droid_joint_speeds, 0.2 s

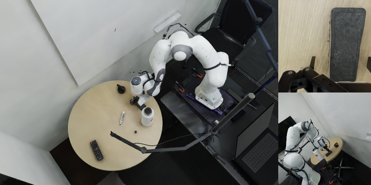R joints 31 45 16 -121 -38 160 75, 327 411 25, -1 -3 -100, -6 100 -3, 87. Camera -226 870 1582, 35 -30 -89, -65 -76 0

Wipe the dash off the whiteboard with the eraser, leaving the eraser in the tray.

[0.00, 0.00, 0.00, 0.00, 0.00, -0.01, 0.00, 0.00]
